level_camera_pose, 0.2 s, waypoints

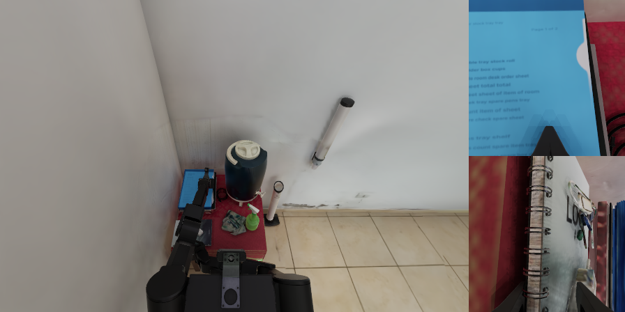R -200 1203 411, -51 42 75, -5 -88 46, 37. L -155 1136 811, 2 78 62, 100 -1 -2, 0. Camera 1228, 2 72 69, 100 -3 0
R450801353449542575495412546037 L461784453502578562600499498000

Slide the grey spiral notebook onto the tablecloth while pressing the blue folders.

R452799351451552570494418557040 L461786452502580560600499498000
